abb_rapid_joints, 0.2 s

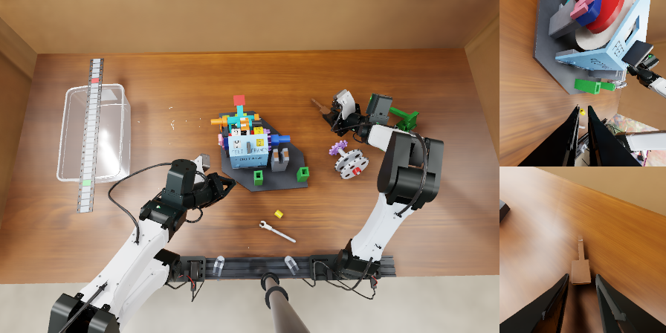R joints -15 125 68 6 -39 -39, 496 -258 19, 62 51 -60, 64 -77 0, 38. L joints -19 59 25 -13 30 -53, 226 77 114, 39 -67 -63, 18 -61 77, 14. Camera 29 18 894, 30 0 -95, -1 -100 -1
T_ROB_R: MoveAbsJ [-14.7,124.7,68.1,6.2,-39.4,-39.0], vmax, fine, tool0;
T_ROB_R: g_MoveTo 38.4;
T_ROB_L: MoveAbsJ [-18.6,58.9,25.1,-12.6,29.5,-53.0], vmax, fine, tool0;
T_ROB_L: g_MoveTo 13.7;

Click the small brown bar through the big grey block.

T_ROB_R: MoveAbsJ [-14.4,125.6,69.9,3.2,-40.2,-40.7], vmax, fine, tool0;
T_ROB_R: g_MoveTo 38.6;
T_ROB_L: g_MoveTo 14.2;
